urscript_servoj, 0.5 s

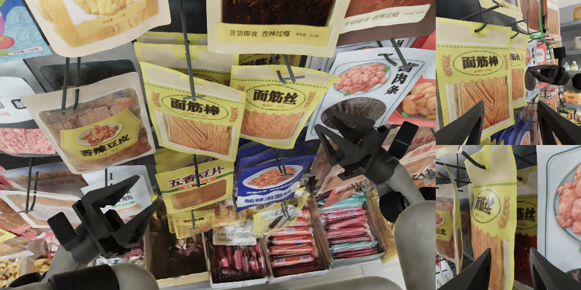R joints 12 104 -32 -142 37 -64 8, 328 -159 1144, 68 66 33, 70 -72 0, 36. L joints 21 117 -30 -137 35 -84 -5, 254 162 1138, 41 -84 35, -88 -47 -8, 51. Camera 19 85 1689, 48 -9 -87, -18 -98 0
servoj([0.2115, 1.8118, -0.5659, -2.4820, 0.6519, -1.1255, 0.1358]) # right
rq_move(152) # right
servoj([0.3707, 2.0358, -0.5289, -2.3958, 0.6118, -1.4717, -0.0873]) # left
rq_move(111) # left

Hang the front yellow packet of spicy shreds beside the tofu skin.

servoj([0.1580, 1.6576, -0.5742, -2.4697, 0.7724, -0.9993, -0.0700]) # right
rq_move(167) # right
